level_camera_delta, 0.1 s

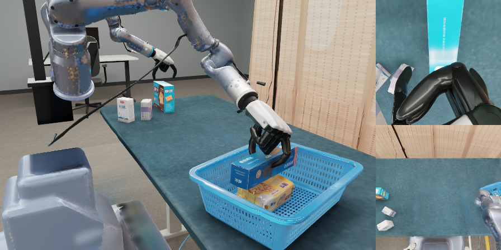R 176 304 665, 0 100 2, 69 1 -73, 41, tips -20 92 119, -34 127 135, -34 78 85, -46 79 69, -62 78 62. L -125 243 1556, 2 100 -8, 91 2 42, 92, tips 27 77 132, 37 155 133, 37 79 83, 48 81 66, 63 82 57. Camera 414, 0 30 95, 100 0 0

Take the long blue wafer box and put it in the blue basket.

R500514495499501500459t500500500i500500500 L494507522508502502506t500501500i500499500
